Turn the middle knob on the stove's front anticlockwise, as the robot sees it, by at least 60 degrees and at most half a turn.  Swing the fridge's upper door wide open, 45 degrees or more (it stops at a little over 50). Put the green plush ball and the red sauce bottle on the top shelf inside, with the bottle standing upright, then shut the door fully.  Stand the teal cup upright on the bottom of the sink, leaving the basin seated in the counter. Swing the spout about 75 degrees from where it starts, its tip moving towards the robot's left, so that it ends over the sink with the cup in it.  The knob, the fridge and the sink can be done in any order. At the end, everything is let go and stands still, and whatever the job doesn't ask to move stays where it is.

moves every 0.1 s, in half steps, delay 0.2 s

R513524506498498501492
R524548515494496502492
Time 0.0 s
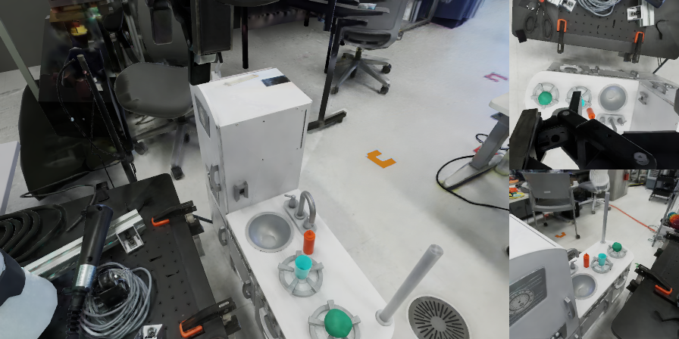C544 R481536330484599504444488582087e379474289

R537574521494494500494
R544590525492492501500
R544598525491490499500
R533576516493492498500
R532572514494490496500
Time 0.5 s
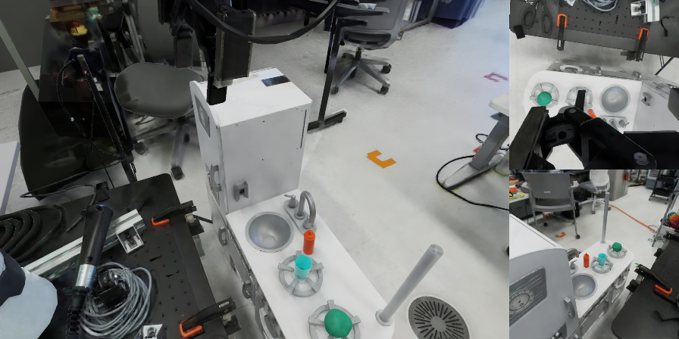C544 R486545332483599502443489582079e384473291

R534572514494490496500
R537580515494488494500
R530568513494490496500
R530574513494488496500
R532576514496488495500
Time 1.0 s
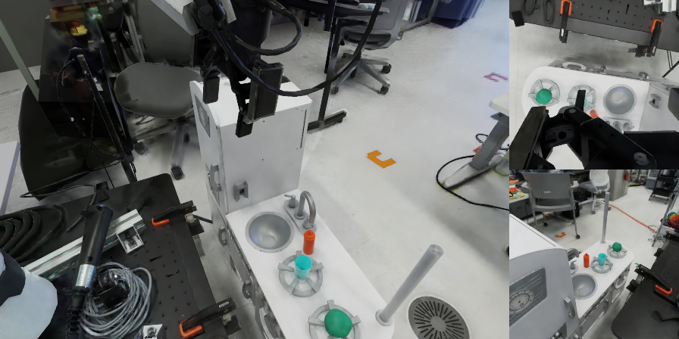C544 R493559336483599499440491580079e393472295

R537584515496486495500
R529570511496488495500
R530574513496488495500
R532578514496488495500
R535584516498486494500
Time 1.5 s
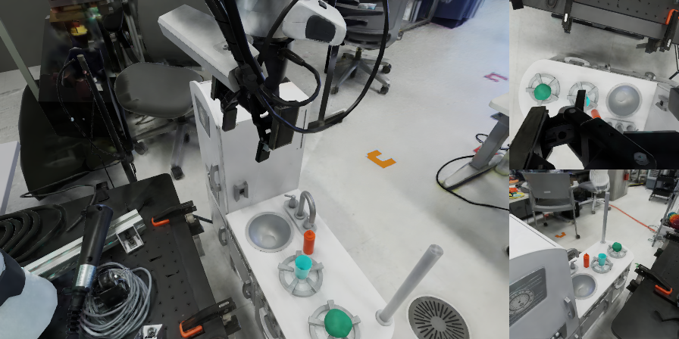C544 R498573339484599497437492577079e401472299

R527570512498488494500
R528574514498488494500
R530576515498488494500
R533584516498486494500
R527570512499488496500
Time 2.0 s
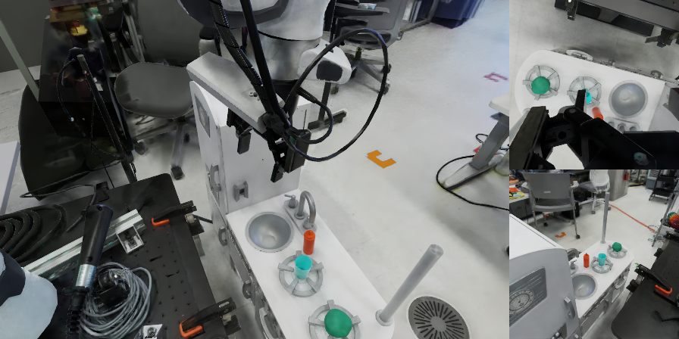C544 R504587342486599496433494574079e410474304

R527574512499488496500
R532576514498488494500
R536582517500486494500
R530568515498488494500
R533572516499488496500
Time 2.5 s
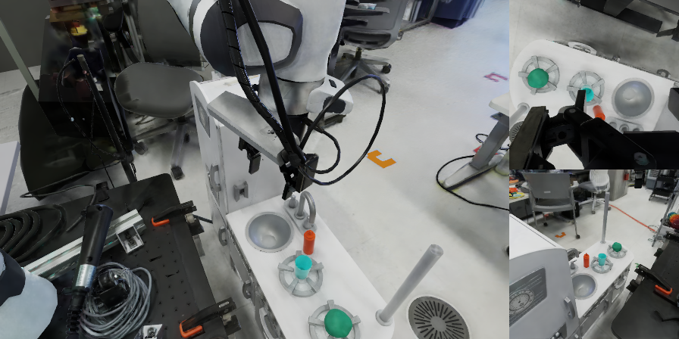C544 R509601344488599495429495570079e420476308

R536574519499488496500
R543582521500486494500
R537568517501488496500
R537572517501488496500
R538576519501488496500
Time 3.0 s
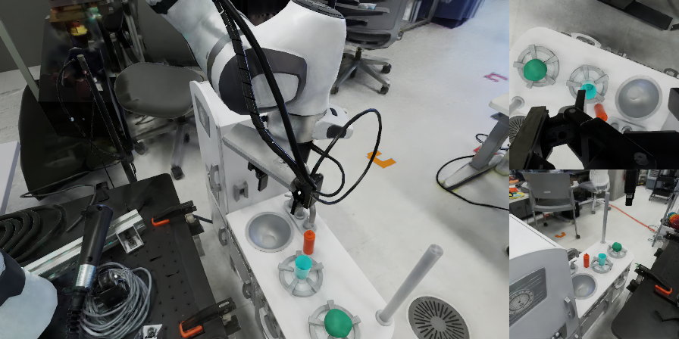C544 R514615346491599495426496567079e430481313

R543582521501486496500
R536568519501488496500
R538574519501488496500
R540578518502488495500
R543584519502488495500
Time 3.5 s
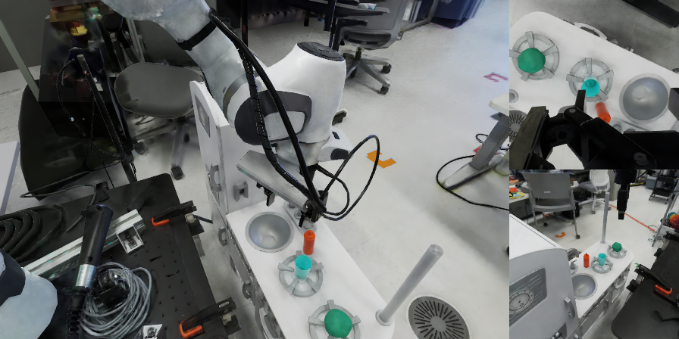C544 R519629349492600495422497563079e440488318

R535570516503490497500
R536574517503490497500
R538578519503488497500
R543586519504488494500
R537572515503490497500
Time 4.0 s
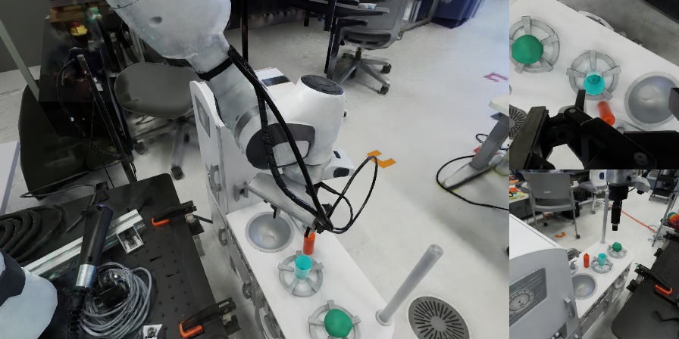C544 R524643351494600496419498559079e449496322

R535578516503490497500
R537580517503490497500
R540588518505488496500
R535574516503490497500
R532576514503490497500
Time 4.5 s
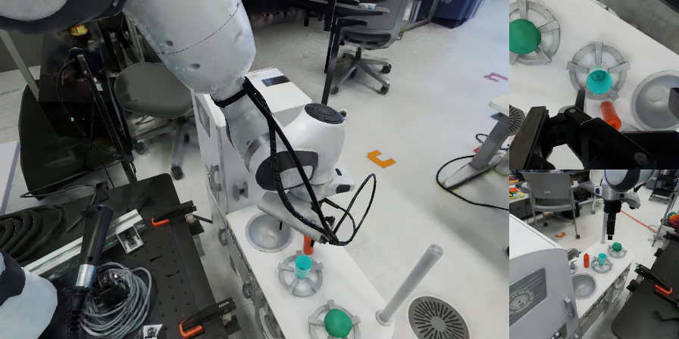C544 R528657354496600496417499555079e457507326

R532570514503490497500
R530566515505492496500
R528560514503492497500
R522544509503494497500
R520536508503494497500
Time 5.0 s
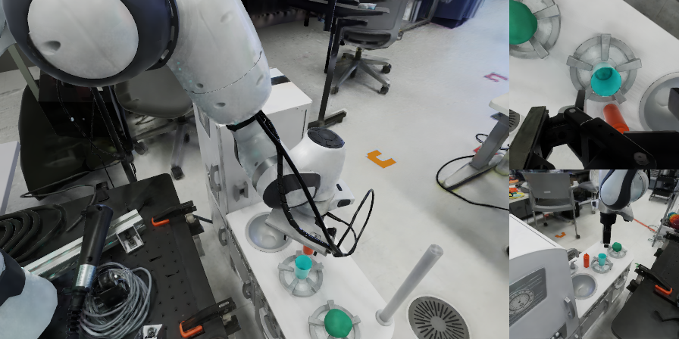C544 R532670355497600497415499552079e463517328

R518528509503494497500
R515524507503494497500
R515524507503494497500
R513522506503494497500
R513522506504494499500
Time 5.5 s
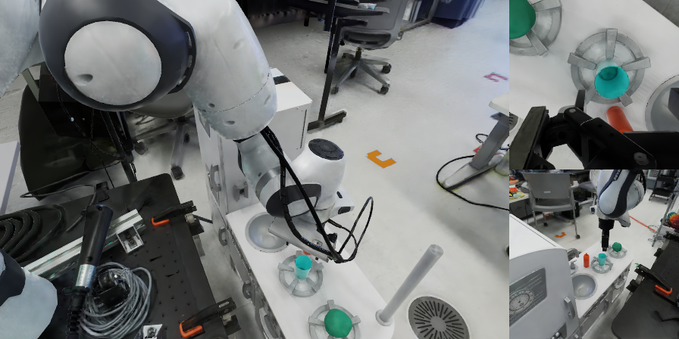C544 R534677356498600498414499551079e466524329

R510522505
R510518505
R510512505
R508506506
R506502504
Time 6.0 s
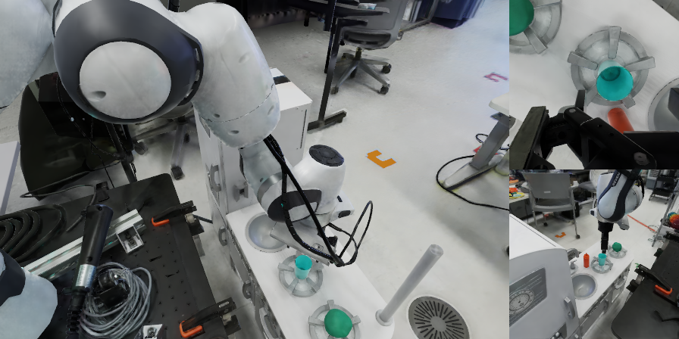C544 R535680356498600498413499550079e467527329

R506500504
R505500502
R505500502
hold
hold
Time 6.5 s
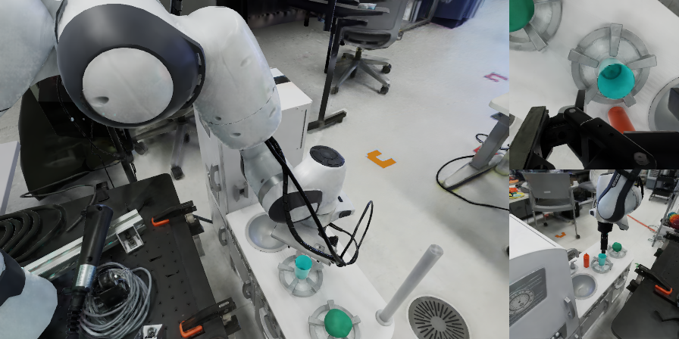C544 R536681357498600499413499549079e468527328

hold
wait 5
R501522502
R502544506499498498500
R503570508
R503588508
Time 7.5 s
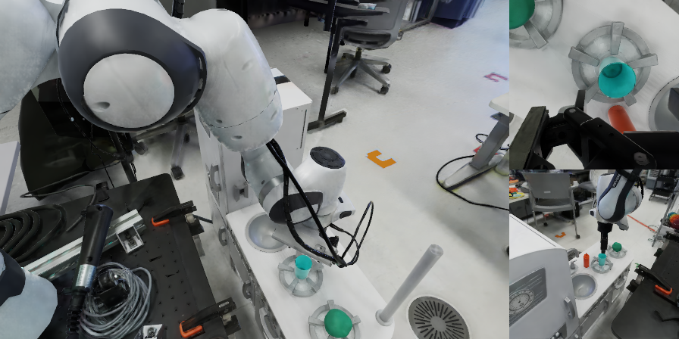C544 R536682357499600500412499548079e468529328

R504594507
R506592506
R509574508
R511558507
R511534507
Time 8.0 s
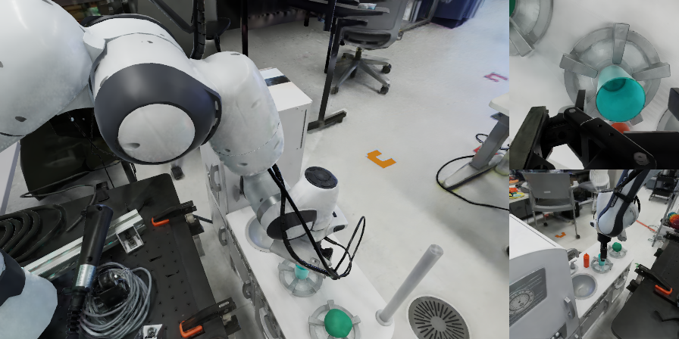C544 R535696357499600500412499548079e471540329

R511516507
R508504506
R506500504
R501498502498498501460
R499500503498498501460
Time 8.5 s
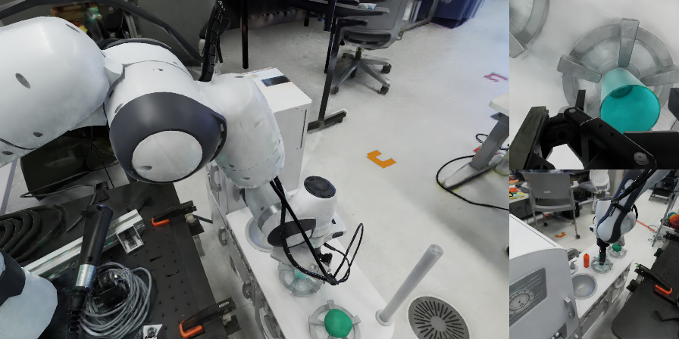C544 R536702358499600500412499548079e471547329

R496500501498498501460
R498500501498498501460
R497500499498498501460
R499500496498500501460
R500500494498500501460
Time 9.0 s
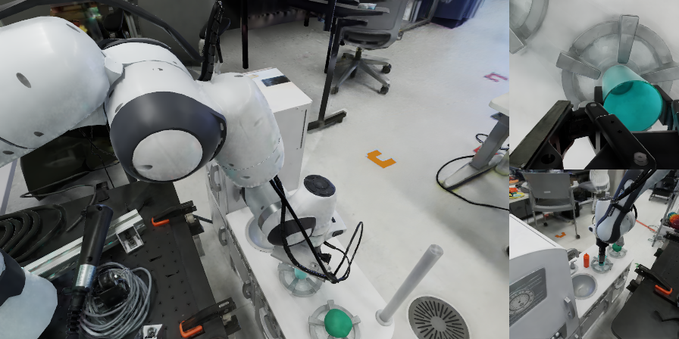C544 R536702359500600500412500547048e471547330

R500500494498500501460
R500500494498500501460
R498500494
R499500496
hold
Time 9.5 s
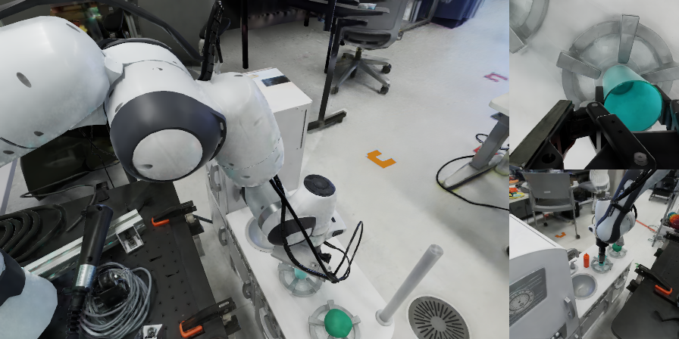C544 R536702359500600500412500547047e471547330

hold
R499490496
R497480499
R497464499
R497450499
R494422502
R489402504
R481396506501498502490
R474396511501494502490
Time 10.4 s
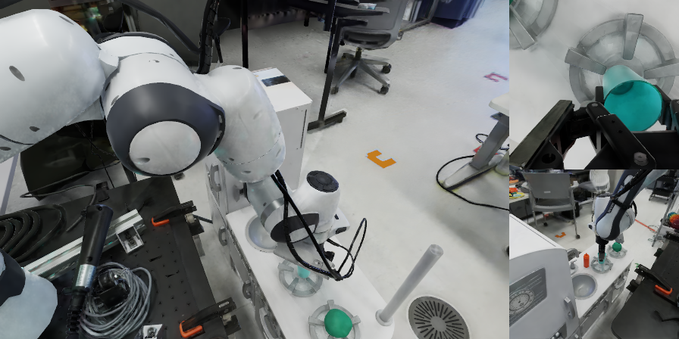C544 R538698359500600499412501547047e471544330

R471424508
R470448504
R473470501
R477482500
R481484500
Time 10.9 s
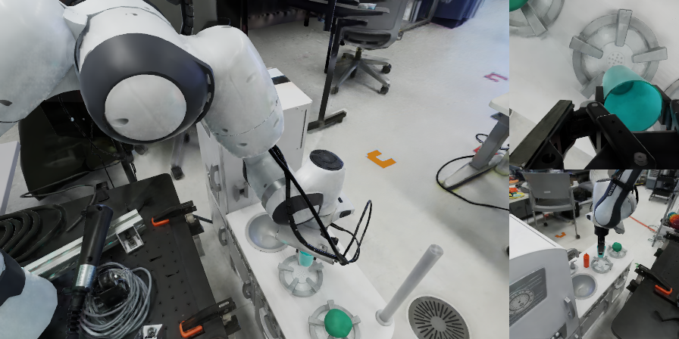C544 R538686360500600499411501545047e469533330

R485484501
R489482504
R493484504
R496490506
R499496504
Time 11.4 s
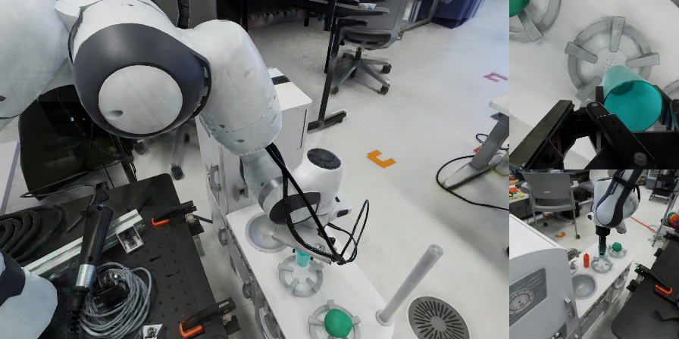C544 R536684360499600498410500544047e468531330

hold
R504506501
R504506501
R504506501
R504506501
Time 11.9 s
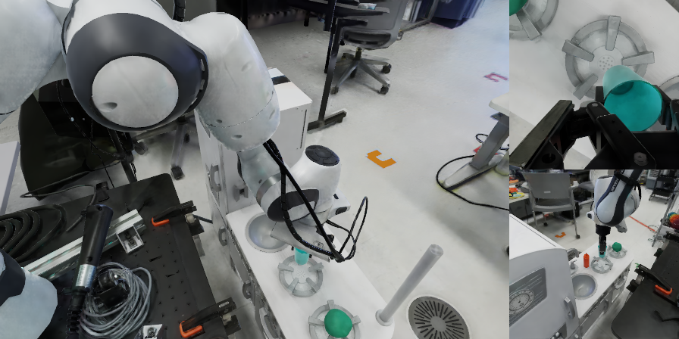C544 R535683360499600499410500544047e468529330

R504506501
R503506501
R503506501
R503506501
R503506501
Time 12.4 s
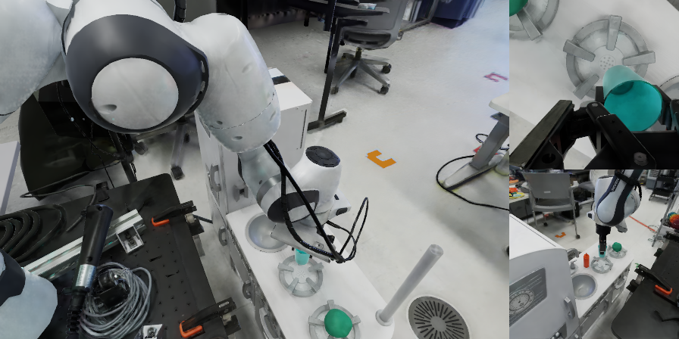C544 R535683360499600499410500544047e468529329

R503504501
R504502501
R505500502
R505500502
R504500501
hold
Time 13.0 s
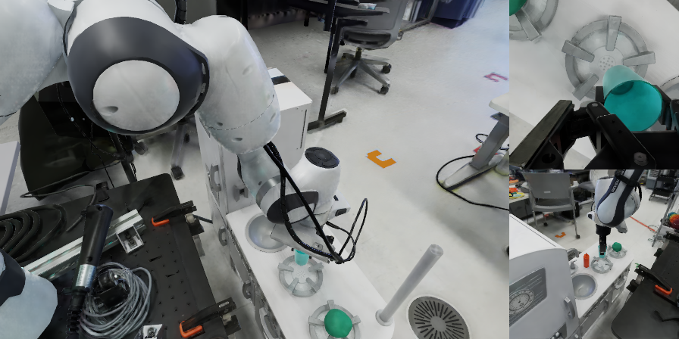C544 R535683360499600500410500544047e468530329

hold
hold
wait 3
R487506523498492501490
R474512549498484501490
R463524570498476501490
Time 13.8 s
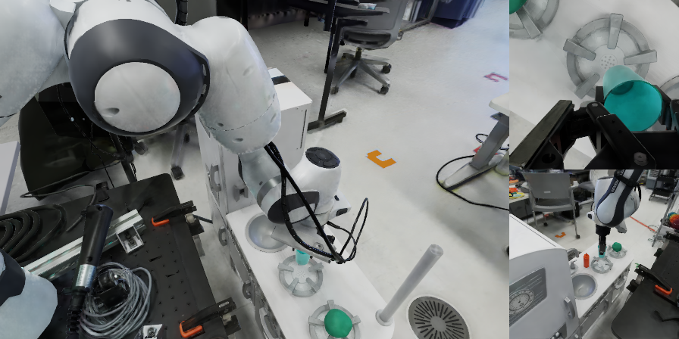C544 R535684360500600500410500544047e468530330

R456534581498472501490
R459538577498472501490
R459534577498472501490
R461526579499470498490
R471516563499476498490
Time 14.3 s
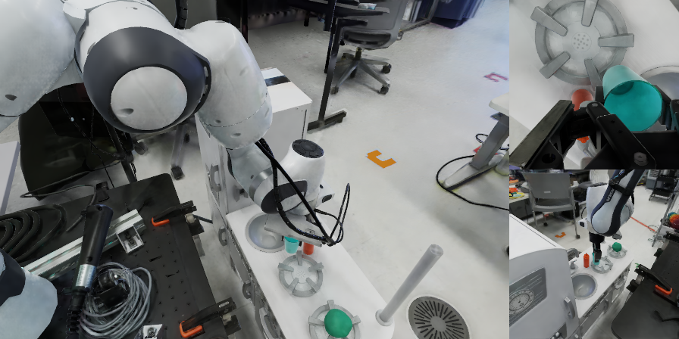C544 R527689374498600499404499528047e467534335

R469504565499476498490
R466492569499474498490
R462486574499472498490
R459506573499472498490
R458528569497472499490
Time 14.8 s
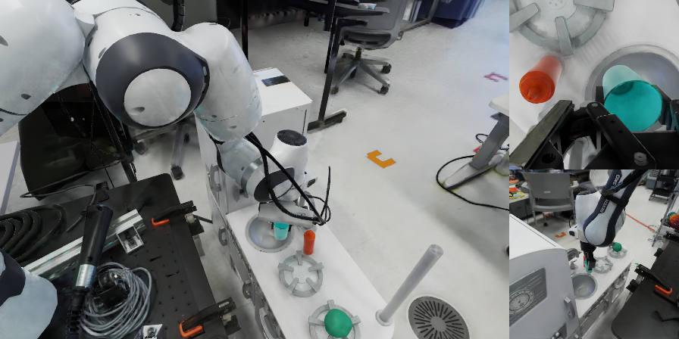C544 R521690386499600500401499513047e464537340

R464540555497476499490
R476564536497484499490
R488580521497490499490
R499580511
R506574506
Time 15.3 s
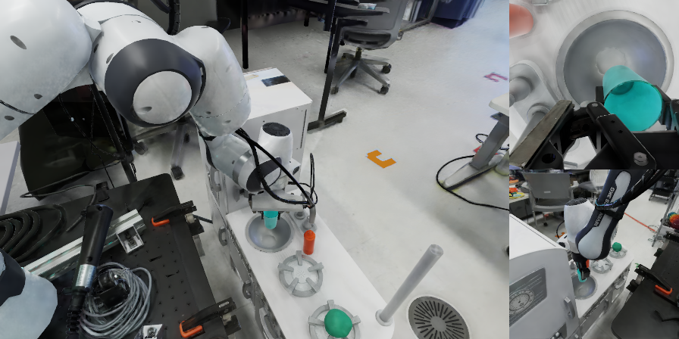C544 R514695397499600500400499499047e462541345

R509564508
R509556508
R509550508
R509550508
R507550508
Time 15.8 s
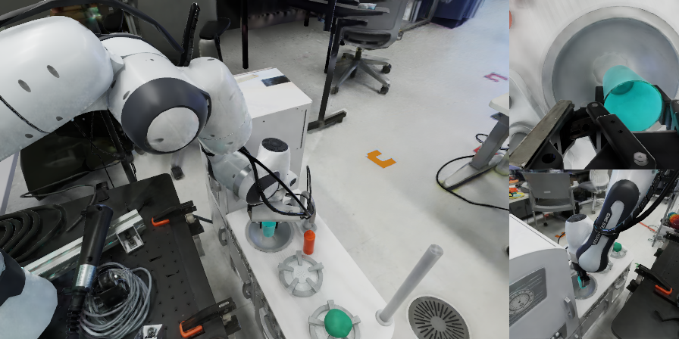C544 R513707397498600500400498497047e462553346

R506550506
R506548506
R504546507
R504538507
R504530507
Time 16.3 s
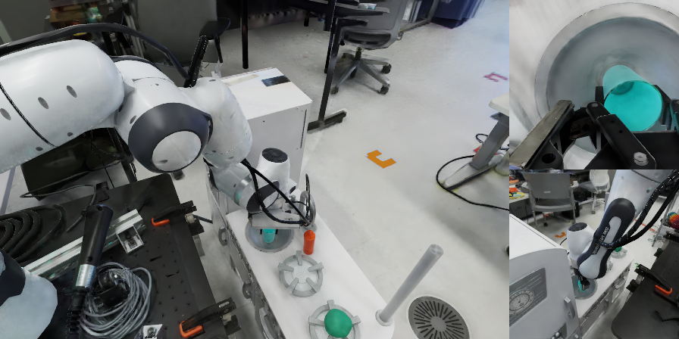C544 R513715397498600500400498498047e462561346

R504520505
R502510506
R502506506
R499502504
R499502503497498497523
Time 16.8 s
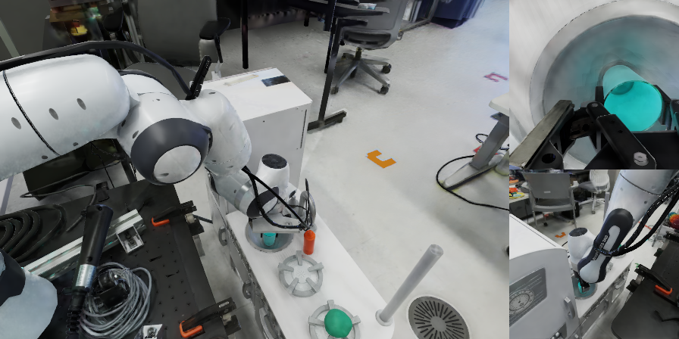C544 R514720398499600500400499498047e462566346

R497502503497498499523
R498502501497498499523
R499502498497500499517
R501500496497500499508
R501500496
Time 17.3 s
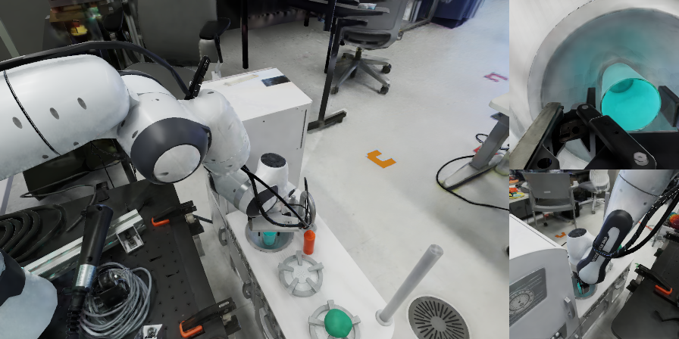C544 R514720399499600500400499496066e461567347

hold
hold
hold
hold
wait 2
R498478501
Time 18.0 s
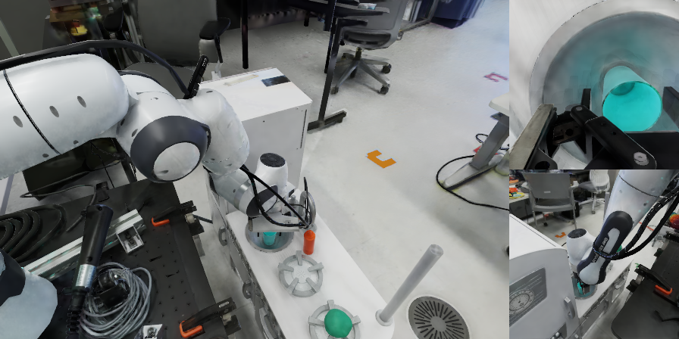C544 R514720398500600499400500496070e461566347

R498458501
R498422501
R495390498
R489374493
R483372489
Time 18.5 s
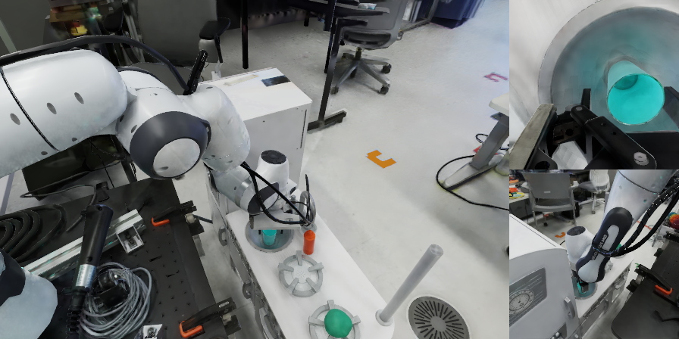C544 R516716399501600500400501497070e461563348

R475404483
R471438478
R470468479
R472484480
R478488484
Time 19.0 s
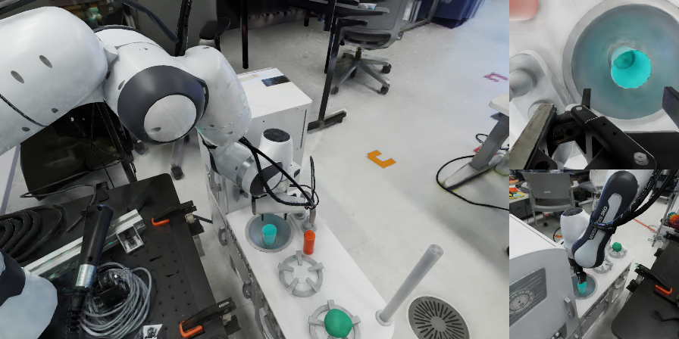C544 R517701400502600500400502497070e461549348

R483486489
R489484493
R494486496
R497492497
hold
